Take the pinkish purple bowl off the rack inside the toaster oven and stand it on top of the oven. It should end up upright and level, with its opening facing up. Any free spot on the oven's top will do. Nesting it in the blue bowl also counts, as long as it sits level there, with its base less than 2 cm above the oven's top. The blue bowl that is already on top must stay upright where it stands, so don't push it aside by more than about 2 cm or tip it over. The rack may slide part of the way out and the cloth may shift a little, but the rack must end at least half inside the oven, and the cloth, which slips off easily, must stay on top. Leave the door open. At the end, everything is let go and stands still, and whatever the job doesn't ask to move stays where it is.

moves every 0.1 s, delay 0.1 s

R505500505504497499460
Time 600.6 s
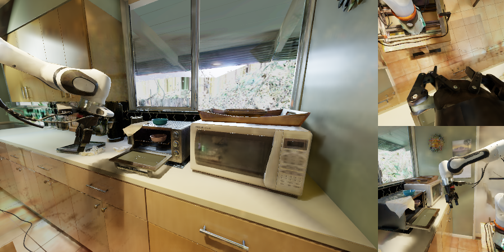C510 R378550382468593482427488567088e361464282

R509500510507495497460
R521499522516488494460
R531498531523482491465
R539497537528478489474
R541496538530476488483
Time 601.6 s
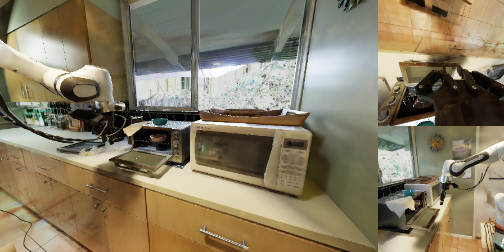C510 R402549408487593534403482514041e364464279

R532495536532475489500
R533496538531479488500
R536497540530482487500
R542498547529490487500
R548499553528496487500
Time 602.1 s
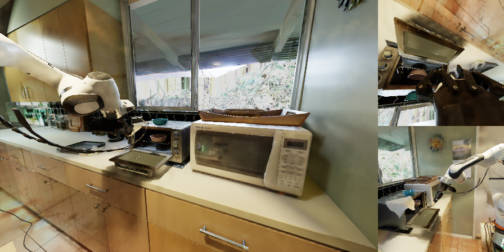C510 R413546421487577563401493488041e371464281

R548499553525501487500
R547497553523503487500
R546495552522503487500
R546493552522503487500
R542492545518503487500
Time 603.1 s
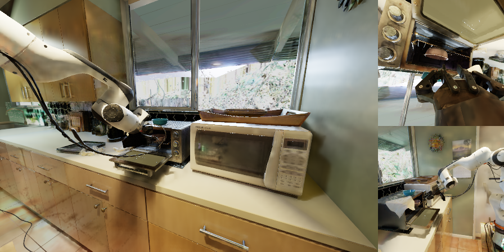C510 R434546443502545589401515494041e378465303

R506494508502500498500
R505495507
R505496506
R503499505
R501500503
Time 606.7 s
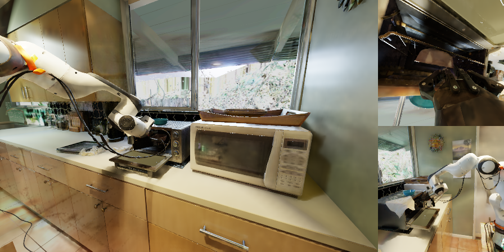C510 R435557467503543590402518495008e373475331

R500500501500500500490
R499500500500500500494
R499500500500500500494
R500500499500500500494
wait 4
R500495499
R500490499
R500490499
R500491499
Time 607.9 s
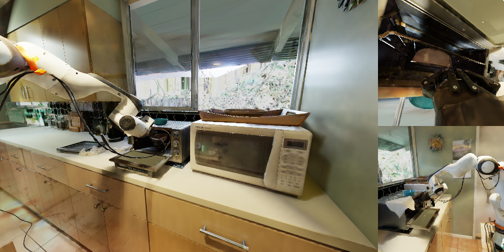C510 R435557468503543590402518495006e373475331

R499493498
R499494497
R499495497
R499495497
R499495497
R500496497
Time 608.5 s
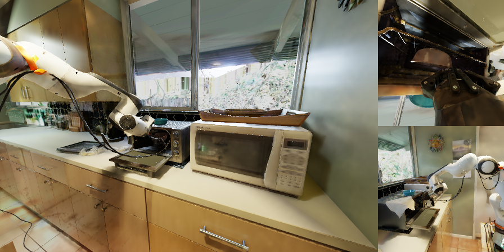C510 R435556468503542591402518494006e373475331

R499498497
R499500498
R498502498
R497503498
R497503498
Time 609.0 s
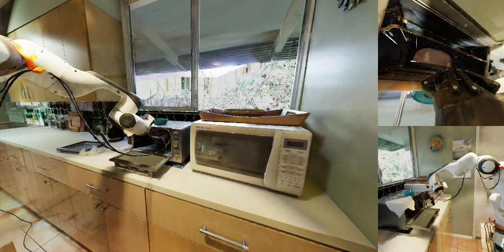C510 R436554468503543590402518495006e373474330

R498503498
R498502498
hold
hold
hold
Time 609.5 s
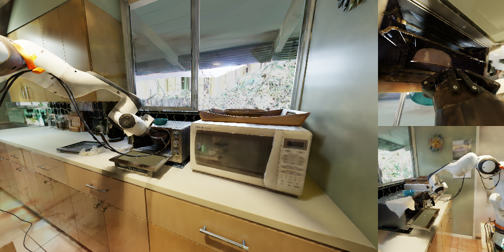C510 R435555467503543590402518495006e373474330

R498496494
R496494489
R493490476
R490486465
R490486455500498500494
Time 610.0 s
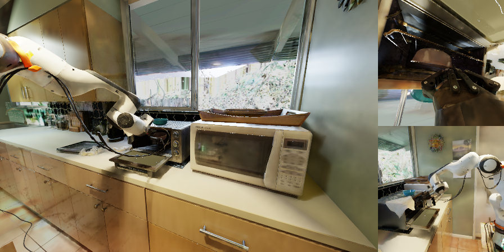C510 R434554463503544590402517496006e374472325

R491486448500496500494
R492489449501496500494
R495484449501495499495
R498480450501495499495
R500478455501496499495
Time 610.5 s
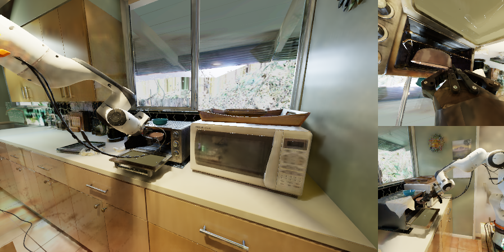C510 R432550447500545589402516492006e377466308

R505460466502497501495
R509445476501497501495
R512436486501497502495
R514434491
R512449495
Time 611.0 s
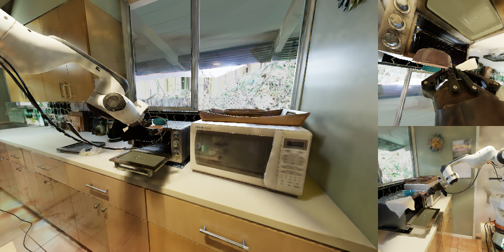C510 R435532437496545589402516487006e379464292

R510463499
R507481503
R505493505
R505499506
R505501506
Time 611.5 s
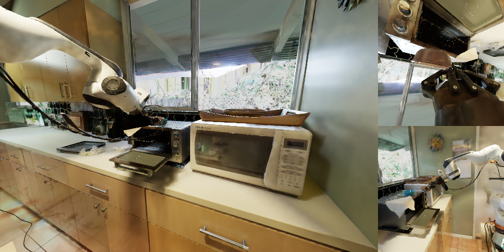C510 R436522436495544590402516487006e380464285

R506501506
R506501506
R506501506
R505501506
R503501505
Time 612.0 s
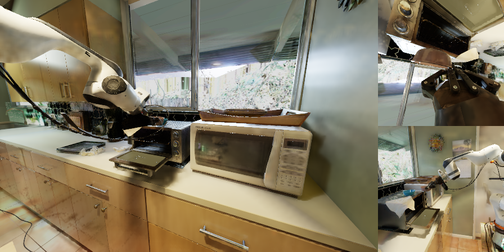C510 R437522436496544590402516488006e379464286

R501501504
R500500502
hold
hold
R499499498
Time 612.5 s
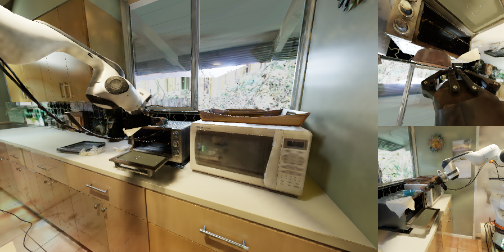C510 R437523437496545589402516488006e379464288

R499499498
R499499498
R499499498
R499499498
R499499498
R499499498
R503499502
R507500505
R521501515
R534502525499500499495
R549504536
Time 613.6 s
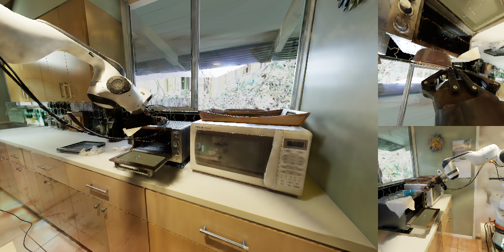C510 R440522438494544590402514486006e379465292

R558507546497502497495
R562509552497503497495
R562509555497503497495
R554511551497503498495
R546512545498503498495
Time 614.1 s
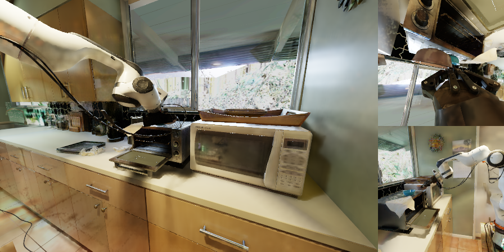C510 R458523450495546589402516487006e380467310

R532516534499502498495
R521518524
R513516516
R509513511
R507506508
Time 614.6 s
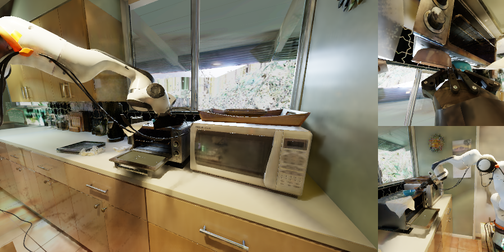C510 R465530457497548587402515488006e382472323

R506502507
R505501506502500498525
R504501506501500498525
R504502506501500498524
R504502506501500498515
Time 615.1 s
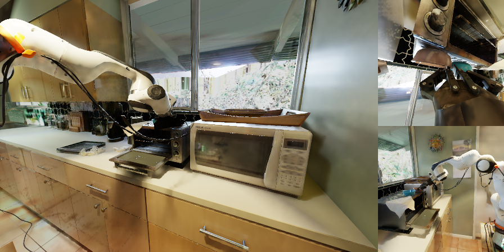C510 R465530457497548588402515488025e382473325

R504501506501500498506
R504501504
R502500503
hold
hold
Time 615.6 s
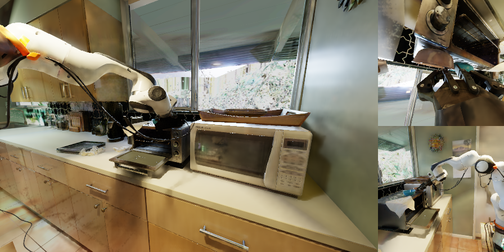C510 R466530459497547588402517488031e382473326

hold
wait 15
R499495497
R498491496
R498480492
R497471488
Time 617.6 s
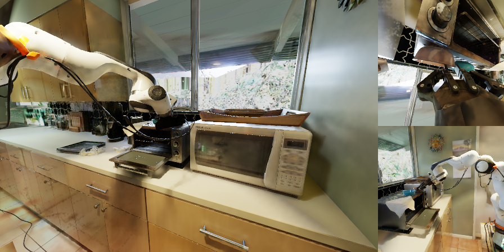C510 R466528459498546589402517488031e382473324

R498465476
R499462466
R500465459
R499469456
R497479463
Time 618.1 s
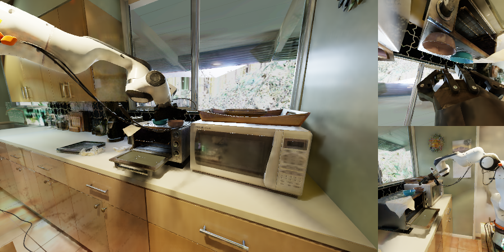C510 R468513449498546589403519488031e382469315

R495487472
R495497483
R496504491498501502500
R497508496497501502500
R498508498497501501500
